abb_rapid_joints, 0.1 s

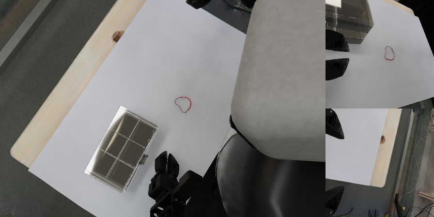R joints 11 -9 -12 -133 46 73 69, 370 -346 198, 54 14 -83, 25 -97 1, 92. L joints 42 40 -17 -118 -36 0 -27, 172 101 73, 33 -61 -72, -92 -5 -38, 12. Camera 171 131 1032, 9 -15 -98, -85 -53 0
T_ROB_R: MoveAbsJ [11.5,-9.1,-11.8,-133.0,45.9,73.4,69.5], vmax, fine, tool0;
T_ROB_R: g_MoveTo 92.4;
T_ROB_L: MoveAbsJ [42.1,39.9,-17.4,-118.1,-35.6,0.5,-26.6], vmax, fine, tool0;
T_ROB_L: g_MoveTo 12.1;

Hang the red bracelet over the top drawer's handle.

T_ROB_L: MoveAbsJ [33.6,41.4,-24.7,-119.1,-45.4,0.7,-35.4], vmax, fine, tool0;
T_ROB_L: g_MoveTo 13.0;
